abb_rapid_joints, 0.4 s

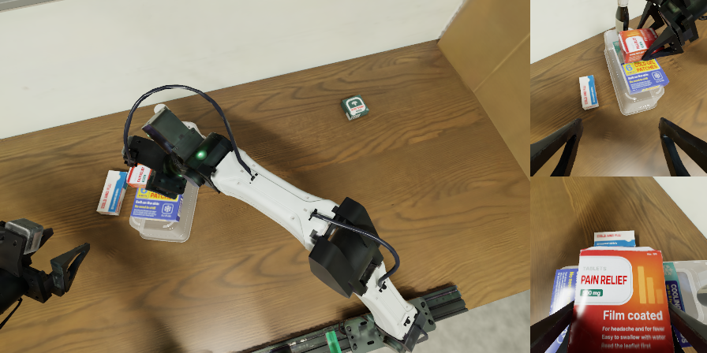R joints 38 133 123 -38 -19 -21, 447 168 170, 28 63 -72, 91 -41 -1, 67. L joints 34 83 71 -57 49 62, 324 326 240, 62 -47 -62, -59 -81 2, 73. Camera 153 1 766, 35 -10 -93, -27 -96 0
T_ROB_R: MoveAbsJ [38.2,133.3,122.5,-37.8,-18.9,-21.4], vmax, fine, tool0;
T_ROB_R: g_MoveTo 67.3;
T_ROB_L: MoveAbsJ [34.3,83.0,71.4,-56.8,48.5,61.8], vmax, fine, tool0;
T_ROB_L: g_MoveTo 72.9;

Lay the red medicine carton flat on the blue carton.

T_ROB_R: MoveAbsJ [38.4,133.8,118.6,-35.7,-17.9,-21.7], vmax, fine, tool0;
T_ROB_R: g_MoveTo 61.6;
T_ROB_L: g_MoveTo 74.0;
